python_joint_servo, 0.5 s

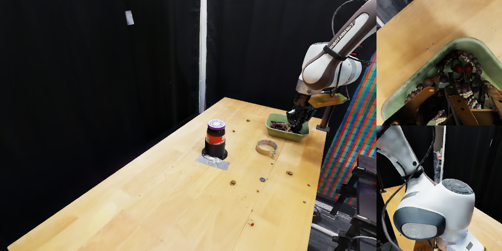R joints -14 17 -9 -139 10 157 2, 447 -202 52, 1 -1 -100, 55 83 0, 27. Camera 357 658 484, 55 -67 -50, -78 -63 -1
arm.servo_j([-0.238, 0.298, -0.160, -2.424, 0.169, 2.737, 0.027])
arm.gripper.move(0.027)

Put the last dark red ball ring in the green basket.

arm.servo_j([-0.161, 0.099, -0.151, -2.516, 0.072, 2.630, 0.207])
arm.gripper.move(0.042)
